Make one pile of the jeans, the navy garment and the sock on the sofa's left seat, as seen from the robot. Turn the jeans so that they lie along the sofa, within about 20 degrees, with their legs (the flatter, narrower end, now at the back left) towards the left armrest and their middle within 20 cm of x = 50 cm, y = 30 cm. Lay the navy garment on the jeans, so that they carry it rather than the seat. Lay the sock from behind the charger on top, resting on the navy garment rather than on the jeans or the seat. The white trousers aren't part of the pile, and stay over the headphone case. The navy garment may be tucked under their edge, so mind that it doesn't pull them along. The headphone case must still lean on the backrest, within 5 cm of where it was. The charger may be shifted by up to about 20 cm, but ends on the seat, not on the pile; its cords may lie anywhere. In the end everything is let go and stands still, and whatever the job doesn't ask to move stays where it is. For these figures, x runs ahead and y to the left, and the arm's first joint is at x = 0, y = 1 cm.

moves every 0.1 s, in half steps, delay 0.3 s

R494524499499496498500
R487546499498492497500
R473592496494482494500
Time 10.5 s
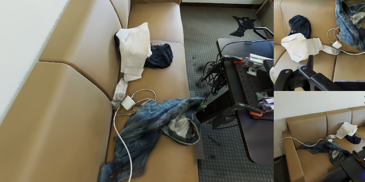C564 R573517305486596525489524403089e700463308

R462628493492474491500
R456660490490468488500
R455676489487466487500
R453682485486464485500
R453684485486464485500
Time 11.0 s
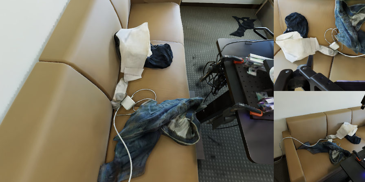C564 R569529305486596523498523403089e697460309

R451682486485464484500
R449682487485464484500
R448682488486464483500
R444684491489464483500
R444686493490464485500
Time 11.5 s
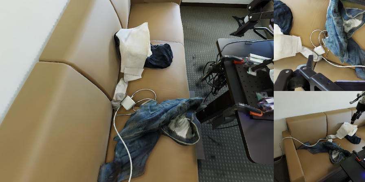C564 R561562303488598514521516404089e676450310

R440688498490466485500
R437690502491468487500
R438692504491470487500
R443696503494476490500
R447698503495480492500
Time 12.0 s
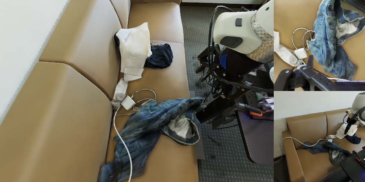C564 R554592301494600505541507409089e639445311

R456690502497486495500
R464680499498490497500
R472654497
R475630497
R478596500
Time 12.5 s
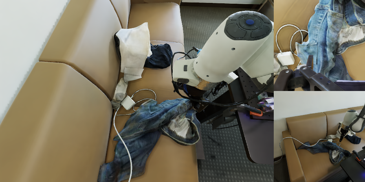C564 R547626301500600500554500416089e597462313

R479568501
R484536501
R487514501
R489500502
R492494503
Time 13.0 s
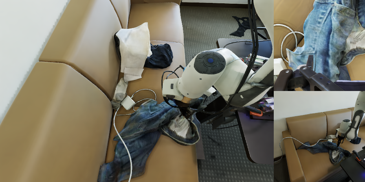C564 R544652301501600499557499418089e579484309

R497494502
R498494501
R500496500
R500496500
R500496500
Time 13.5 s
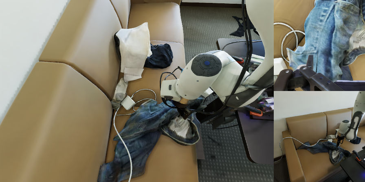C564 R543653301501600500557499418089e578486309

R501496502
R501496502
R500496500
R502496499
R502496499
R502496499
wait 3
R504498500
R504498500
R504500500
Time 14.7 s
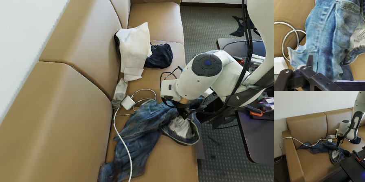C564 R542653301500600500556500417089e578486308

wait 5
R500506500500502500500
R501512502
R499514503
R499520503502504499500
R499526503
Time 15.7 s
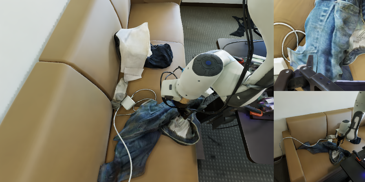C564 R543653301500600500556500417089e578485308

R500530504
R499536506502504499500
R497540507
R494540506
R490542506501504502500
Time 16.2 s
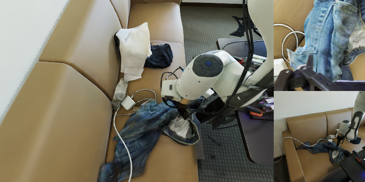C564 R543653301500600500555500416089e578486308

R487544506
R486544504499504503500
R486546504
R486546504501504502500
R487544506
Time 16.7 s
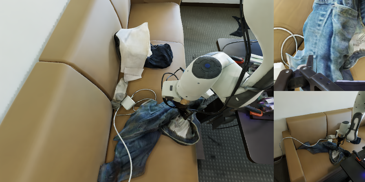C564 R545656301501600500554500416089e577488307

R486546504
R486546504499504503500
R486544504
R489546505
R489546505
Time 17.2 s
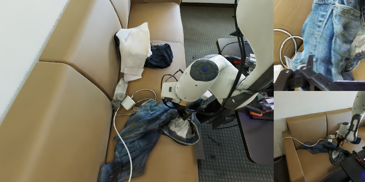C564 R545659302502600500553499415089e575491307

R487544506
R486546504
R486546504
R486544504
R489546505
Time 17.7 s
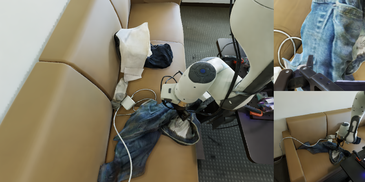C564 R545662302502600500553499415089e574494307

R489546505
R489546505
R489546505
R489546505
R489546505
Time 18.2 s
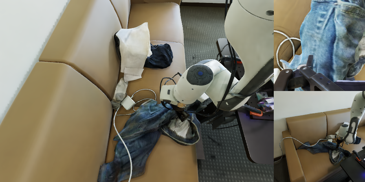C564 R545665302502600500553499415089e573497307

R489546505
R489546505
R489546505
R489546505
R489548505
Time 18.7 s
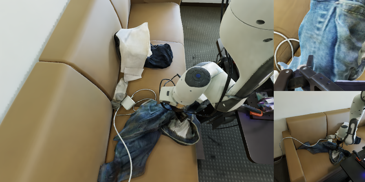C564 R545668302502600500552499415089e572500306

R489546505
R492546505
R492546505
R492546505
R492546505
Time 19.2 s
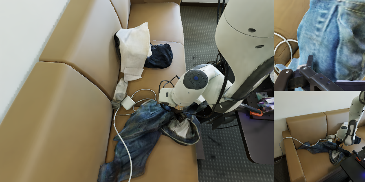C564 R544672302502600500552499415089e571503306

R492548505
R492546505
R492540505
R492536505
R492534505
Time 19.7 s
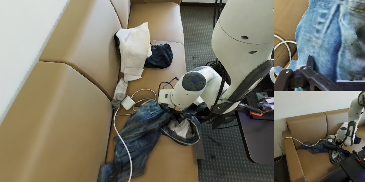C564 R544675302502600500552499415089e570506306

R492534505
R492534505
R490532504
R500500500500500500500
hold
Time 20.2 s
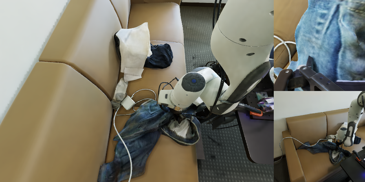C564 R544676302502600500552499415090e570507306

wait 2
R500500500500500500460
R500500500500500500460
R500500500500500500460
R499502503500500500460
R504504500500500500460
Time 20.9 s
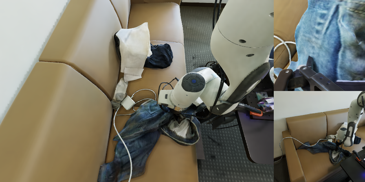C564 R544676301501600500552499414082e570507305

R509508499499500498460
R509508499499500498460
R509510499499500498460
R511512498499500498460
R511512498499500498460
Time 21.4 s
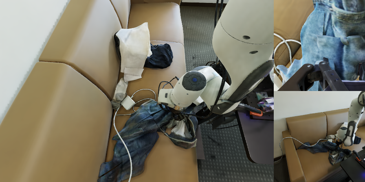C564 R544674302501600500552500414043e570506305

R511512498499500498461
R511512498499500498461
R511512498
R510512496
R510512496
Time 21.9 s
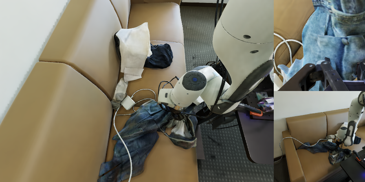C564 R544674302501600500552500414039e570505305

R511512498
R510512496
R510512496
R511512498
R510512496
R500500500500500500490
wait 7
R497490502500490500490
R493480507500480500490
R486470511500464500490
R481464519500452500490
R477466527500446500490
R477470534501442497490
R476478537501442497490
R476484537501440497490
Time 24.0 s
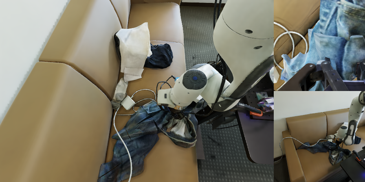C564 R542672302499600500561500421039e570504306

R477490534501440497490
R474494531501440497490
R472496530500440496490
R470500531500440496490
R466508536499442498490
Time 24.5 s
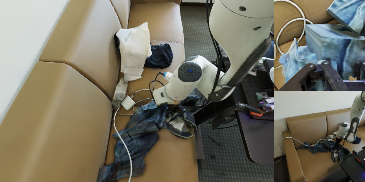C564 R537668307499600500586501449038e571501313

R463516538499442498490
R466522536499452498465
R469528529499460498467
R479528518499472498474
R488526510499482498479
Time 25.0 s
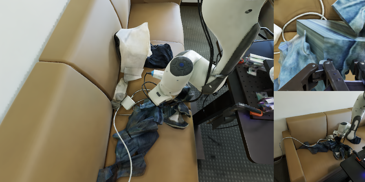C564 R531668312499600501598501481030e571502322

R494522506498488497481
R498520504498490497483
R498520504498490497483
R498520504497492499483
R498520504497494499490
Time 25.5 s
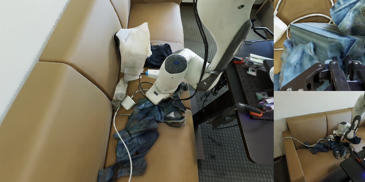C564 R528669314499600501600501492017e571503327

R499518503
R501516502
R501514502
R501514502
R501514502
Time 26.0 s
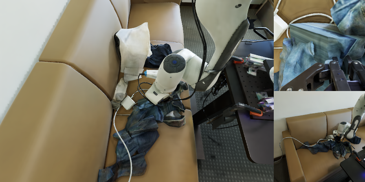C564 R527669315500600500600500495017e571504328

R501514502499498498540
R501512502499498498540
R501512502499498498540
R503512501499498498540
R510510501499500498540
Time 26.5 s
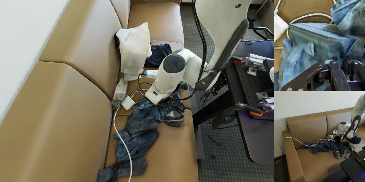C564 R527670315500600500600500495021e571505329

R513506499499500498536
R505500497499500498525
R495492496500500500512
R490486495
R490486495
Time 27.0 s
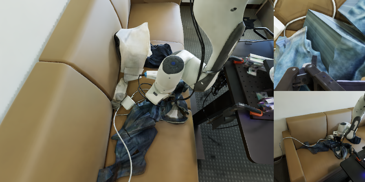C564 R528672316501600500600499496077e570507330

R493488497
R498490501
R504492507
R505494508
R507494507
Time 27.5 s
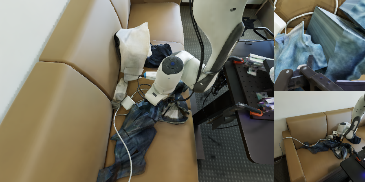C564 R527672314500600499600500496089e570507330

R508496505
R508498505
R508498502
R507498503
hold
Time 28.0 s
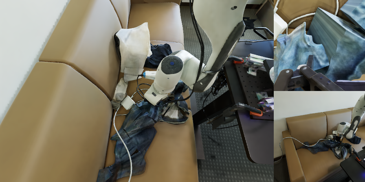C564 R527671315501600500600499496089e571506330

hold
hold
hold
hold
hold
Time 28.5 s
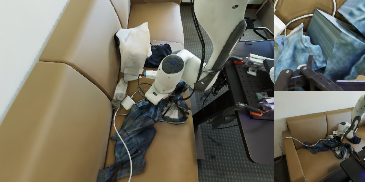C564 R528671315501600500600499496089e571506330

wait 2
R498488497
R498474497
R498446497
R498424497
R495390474498512501500
R497364454498522501500
R493382414497544502500
R491408385497562502500
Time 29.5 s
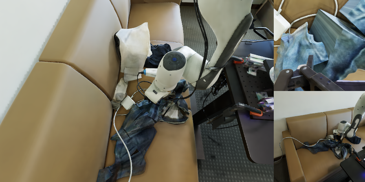C564 R526665315499600500600501496089e572500329

R488450363497572502500
R485482350497576502500
R479500348498578504500
R469508356497578507500
R457508359498578508500
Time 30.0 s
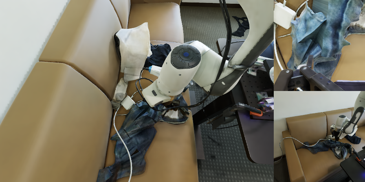C564 R523647297496600498594503466089e578486320

R450508359496578509500
R446514356496580509500
R448524355496580509500
R445554355497576507500
R441580352497572507500
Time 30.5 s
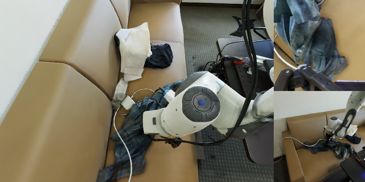C564 R521644268491600498566505425089e580486297

R441620378499554506500
R440650406499536506500
R442656440499520503500
R446652461499512503500
R452622474501508502500
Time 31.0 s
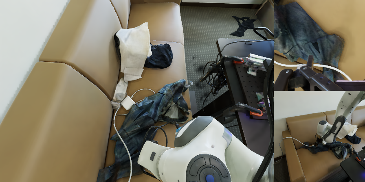C564 R516648244487599501531505405089e584494278

R462594477500506500500
R471560481
R479536482
R487524487
R492518491499506498500
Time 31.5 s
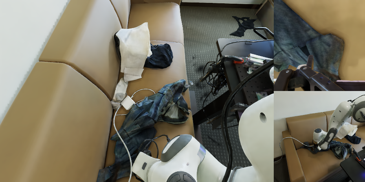C564 R510670236486599502525506403089e580517272

R495520492499506498500
R497520492499506498500
R497520492
R498518494
R498512494
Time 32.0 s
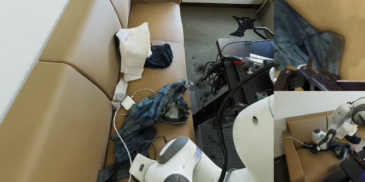C564 R507672235486599502524506403089e580521272

R500504496
hold
R500494500
R501494502
R502496503
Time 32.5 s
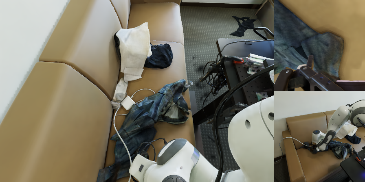C564 R507675234486599502522505403089e580524271

R502496503
R502496503
R502496503
R504496502
R504496502
R504496502
R504496502
R504496502
R504496502
R504496502
R504496502
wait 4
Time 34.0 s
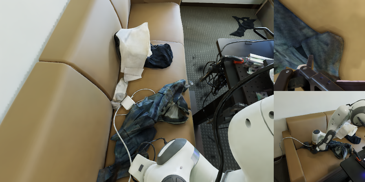C564 R507675234486599502522505403089e580524272

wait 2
R494506502
R493510504500496500500
R490514506
R489518509500494500500
R489522509500494500500
R488524508500494500500
R487528506501492502500
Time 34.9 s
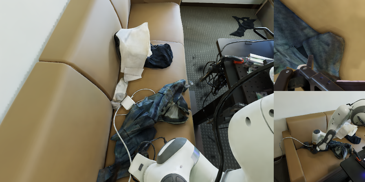C564 R507674235486599502523505403089e579523272

R484530505501492502500
R483532504499492503500
R481532503499492503500
R478534502499492503500
R475532502499494503500
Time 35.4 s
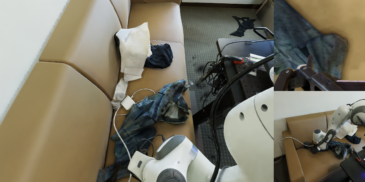C564 R507675237487599502525505403089e579524273

R474534500499494503500
R477536501499494503500
R478536500499494503500
R479536501499494503500
R478536500500492504500
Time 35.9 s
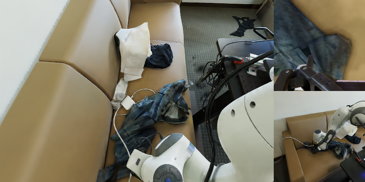C564 R506678239488599502527505404089e578526275

R478534500500494504500
R480536499500494504500
R480538499501494502500
R480536499501494502500
R480538499
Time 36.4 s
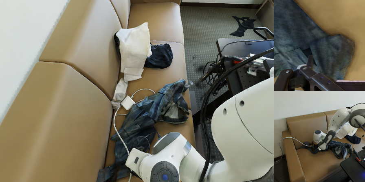C564 R505681240488599501529505404089e577530276

R479538497
R482536497
R483538496
R485538495
R485538495
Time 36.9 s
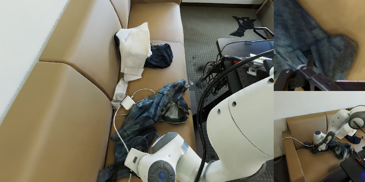C564 R504684241488599502530505405089e577533277

R485538495
R483538496
R483536496
R483538496
R485538495
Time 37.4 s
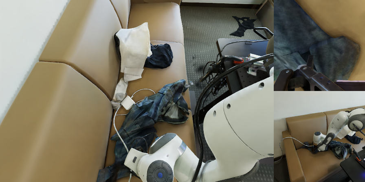C564 R503687241488599502530505405089e577537277

R485536495
R485538495
R486538497
R486536497
R488538496
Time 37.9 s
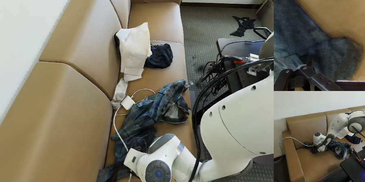C564 R503690241488599502530505405089e578541278

R488538496
R488536496
R488538496
R488538496
R488540496
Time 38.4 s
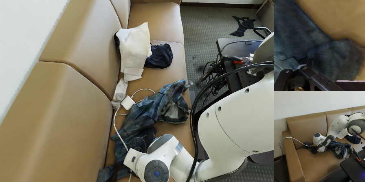C564 R502694241488599502530505405089e578545278

R500500500500500500500
R500500500
hold
hold
R504504502500500500460
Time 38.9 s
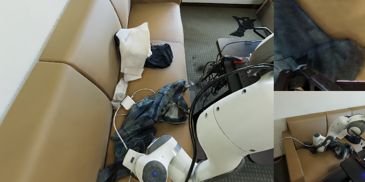C564 R501695240489599502531505405089e579547279

R504506502500500500460
R504506502500500500460
R506506510503498501460e501508502
R512518507501498502460e506520501
R512524504501498502460
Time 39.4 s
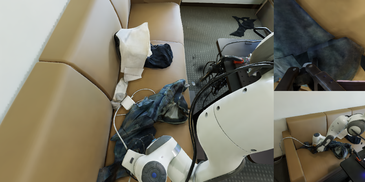C564 R500693240489599501530505405069e578546279

R509522504501498502460e507526500
R509522504501498502460e507526500
R509522504e507526500
R509520504e507526500
R509520504e507526500
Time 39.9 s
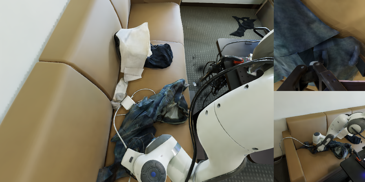C564 R500692240489599501530505405059e578544279

R509520504e507526500
R509518504e507524500
R509518504e507524500
R509518504e507524500
R509518504e507524500
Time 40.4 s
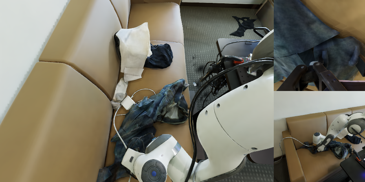C564 R500692240489599501530504405059e578544279

R500500500500500500490
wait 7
R513490499500494500490
R525480498502486499490
R549468495503472498490
R573458491504462495490
R592458488504454491490
R600456489504450488490
R600458489503446486490
R598462490502446485490
R595466489500446486490
